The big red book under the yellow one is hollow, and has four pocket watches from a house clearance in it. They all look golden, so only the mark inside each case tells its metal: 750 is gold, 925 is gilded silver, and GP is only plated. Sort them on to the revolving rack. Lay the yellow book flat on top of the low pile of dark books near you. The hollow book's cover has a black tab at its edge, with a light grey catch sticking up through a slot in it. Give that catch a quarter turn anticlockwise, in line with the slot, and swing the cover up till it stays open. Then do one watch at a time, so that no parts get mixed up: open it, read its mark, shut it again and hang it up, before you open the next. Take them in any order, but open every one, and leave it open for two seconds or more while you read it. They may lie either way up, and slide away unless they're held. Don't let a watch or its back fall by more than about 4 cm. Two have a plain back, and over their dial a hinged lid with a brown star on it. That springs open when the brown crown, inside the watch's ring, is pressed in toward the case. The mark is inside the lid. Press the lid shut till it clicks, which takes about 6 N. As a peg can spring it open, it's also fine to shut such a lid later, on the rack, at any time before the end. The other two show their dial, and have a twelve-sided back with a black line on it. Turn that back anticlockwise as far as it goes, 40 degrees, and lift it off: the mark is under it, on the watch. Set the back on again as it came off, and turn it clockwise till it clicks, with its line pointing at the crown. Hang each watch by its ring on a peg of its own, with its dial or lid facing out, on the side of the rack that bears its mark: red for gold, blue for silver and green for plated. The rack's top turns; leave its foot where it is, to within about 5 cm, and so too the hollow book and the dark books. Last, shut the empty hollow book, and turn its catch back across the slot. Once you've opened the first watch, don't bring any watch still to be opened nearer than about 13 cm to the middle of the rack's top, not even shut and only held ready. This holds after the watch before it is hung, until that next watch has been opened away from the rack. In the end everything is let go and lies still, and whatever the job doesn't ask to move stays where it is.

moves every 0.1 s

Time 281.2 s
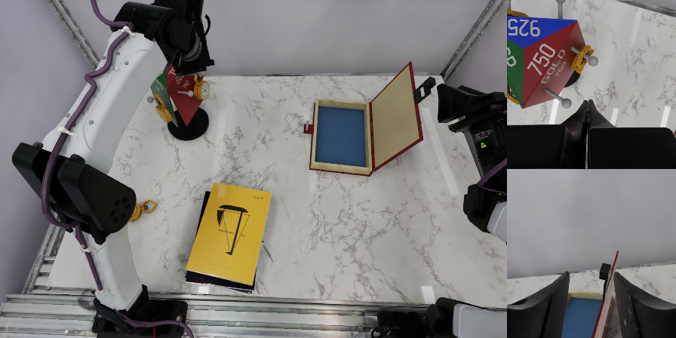C561 R593609352491473596594529517047 L463617377487569571598497520000

L487521508498493504500
L487521508498493504500
L488520507498494503500
L492514505498496502500
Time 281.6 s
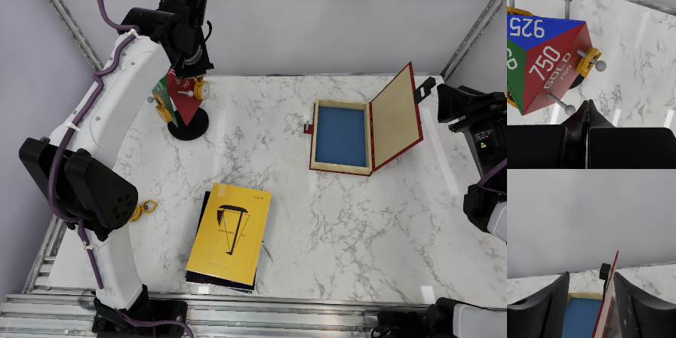C561 R593609352491473596594529517047 L460621379483570570597499524000

L496504502
L500496501
L501493500
L502493500
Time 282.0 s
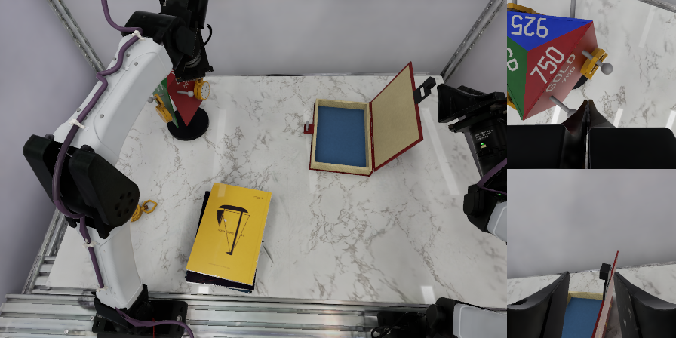C561 R593609352491473596594529517047 L459624380480571568596501527000

L502493500
L502493500
L502494500
L502494499
L502497499
L502498498
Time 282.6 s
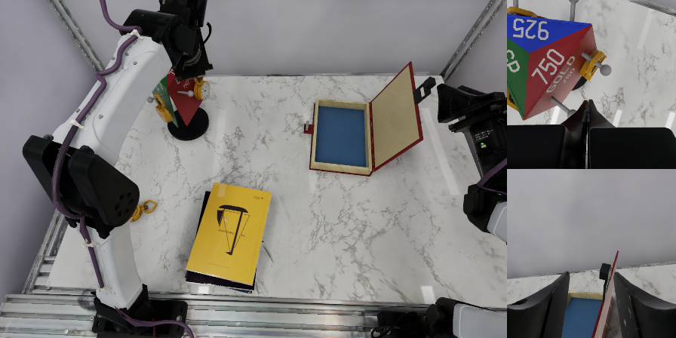C561 R593609352491473596594529517047 L459623380481570569596500527000

L501498498
L501499498
L501499498
L501499498
L501499498
L501499498
L501499498
L502505499501501501500
L502510500503501501500
L502516500504502501500
L502517501505502502500
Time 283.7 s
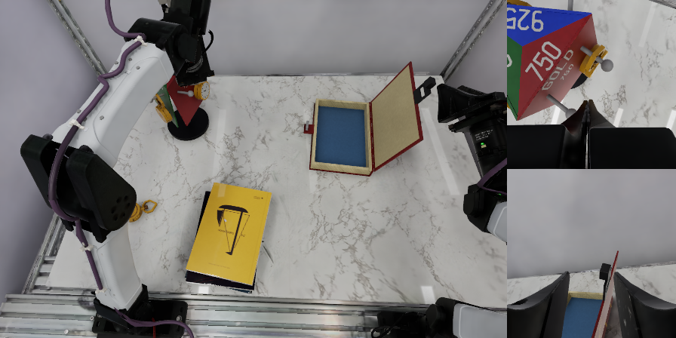C561 R593609352491473596594529517047 L459628379481571568597501526000

L502513504506502502500
L503510507508501501500
L501505503506501501500
L497500499504500502500
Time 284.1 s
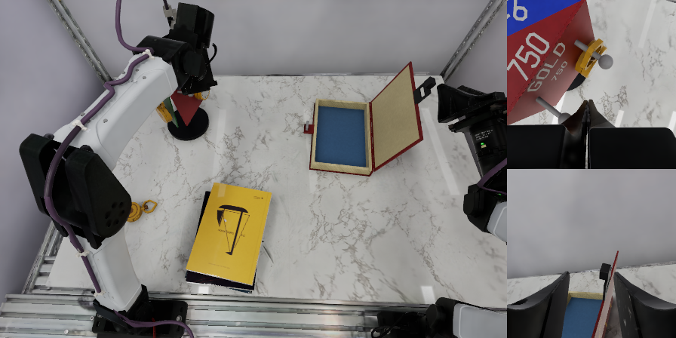C561 R593609352491473596594529517047 L460633379482570569597501525000

L491496493502502500500
L486496487501505499500
L482498482498509498500
L480499482497513498500
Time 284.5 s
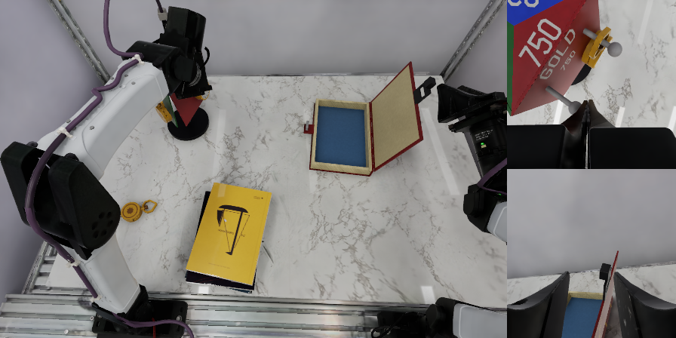C561 R593609352491473596594529517047 L458632374486571569598500520000

L480500483496515499500
L479504481494515500500
L486504491497509501500
L493504500500504502500
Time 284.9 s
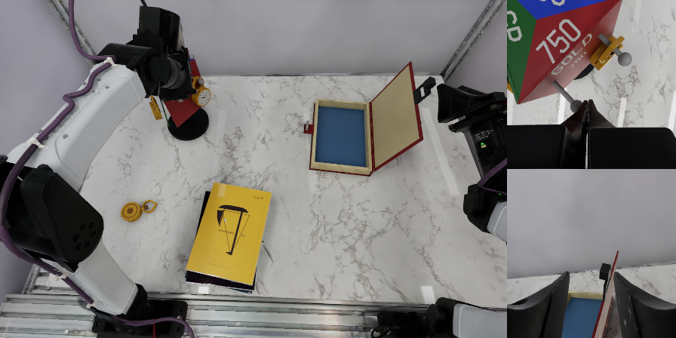C561 R593609352491473596594529517047 L453630371494573568599499510000

L498492499
L501479496499502502500
L501468495
L502462496500500502500
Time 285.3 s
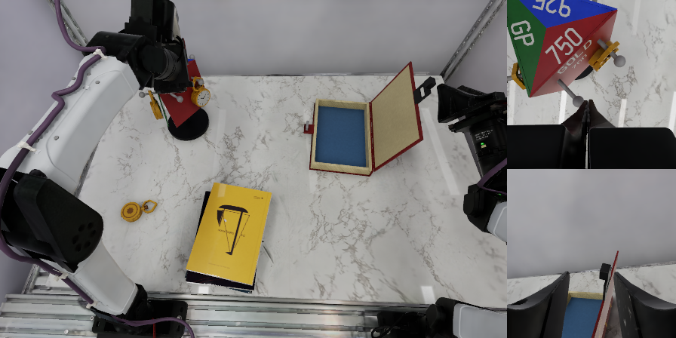C561 R593609352491473596594529517047 L453624370495572569600499509000

L501471491
L500482484496500502500
L499498486494500503500
L497506491495499503500
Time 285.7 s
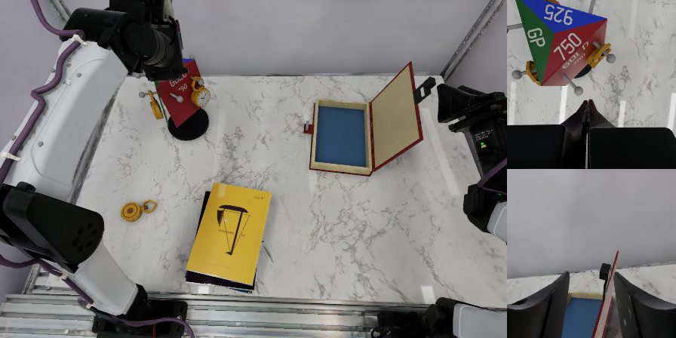C561 R593609352491473596594529517047 L454612368496570571600498508000

L498507495496499502500
L498504499
L499503500
L499502501
